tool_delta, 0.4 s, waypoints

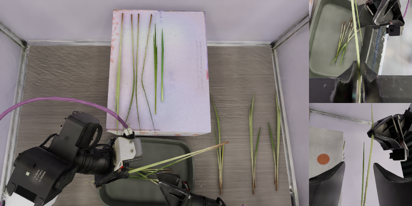R 27 619 -100, -94 -16 30, 5 -94 -35, 50. L -64 560 -66, 75 64 -17, 18 -44 -88, 5. Camera 851, 2 98 21, 100 -2 0

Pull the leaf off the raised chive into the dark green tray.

R478509522500501500502 L500499500500500500497
